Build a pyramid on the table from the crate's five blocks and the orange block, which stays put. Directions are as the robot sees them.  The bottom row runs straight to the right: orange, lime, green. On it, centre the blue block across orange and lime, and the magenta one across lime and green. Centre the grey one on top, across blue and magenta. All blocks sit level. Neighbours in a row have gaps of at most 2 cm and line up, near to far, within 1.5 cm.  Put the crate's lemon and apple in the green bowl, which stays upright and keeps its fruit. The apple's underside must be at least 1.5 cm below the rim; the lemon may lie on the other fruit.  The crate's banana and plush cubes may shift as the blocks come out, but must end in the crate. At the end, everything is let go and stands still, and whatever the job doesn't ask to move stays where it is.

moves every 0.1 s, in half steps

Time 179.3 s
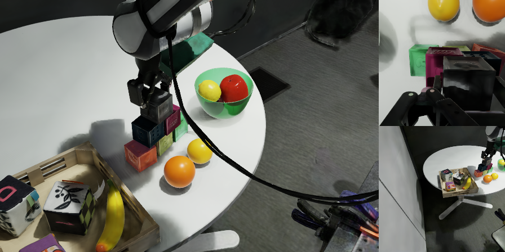C543 R482674454500600500441500419068e553547380

hold
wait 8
R507484497
R510468492
R518428486498500500507
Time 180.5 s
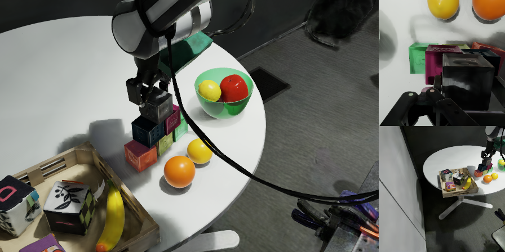C543 R482673455499600500441500419069e554546380

R528390476498500498507
R541364464497500497517
R553352455497500495512
R560386452499500496510
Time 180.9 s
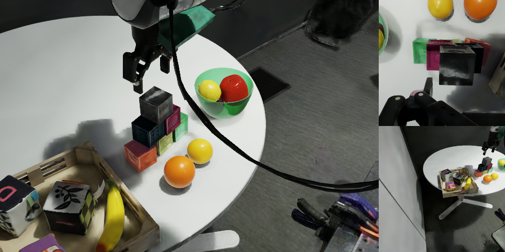C543 R482656453498600500441499419088e559540376

R564426451
R556466459499502494500
R548492468498502491500
R536500477498502491500
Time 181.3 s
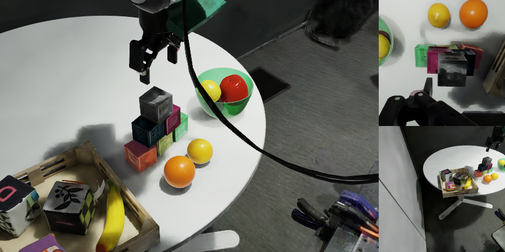C543 R486649449497600500441498419088e564534371

R528500484499500494500
R525496487
R523494489
R521492490
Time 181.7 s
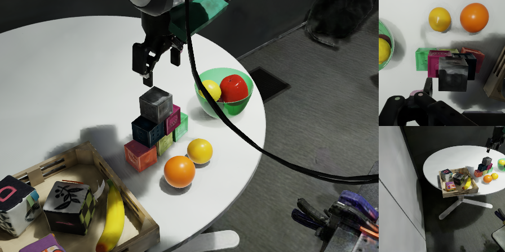C543 R488650448499600500441499419088e565533371

R516492491
R510494492
R503496495
hold
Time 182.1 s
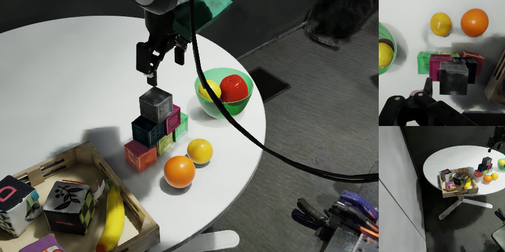C543 R490649447500600500441500419088e566532370

hold
R498502502
R497502503
R499502504
R497502503
R497502503
R497502503
R497502503
R497502503
R497502503
R497502503
R497502503
R497502503
R497502503
R497502503
R497502503
hold
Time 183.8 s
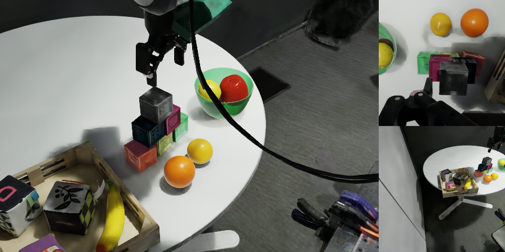C543 R490649447500600500441500419088e566532370

hold
hold
hold
hold
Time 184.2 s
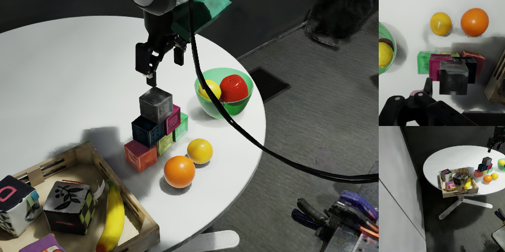C543 R489649447500600500441500419088e566533370

done
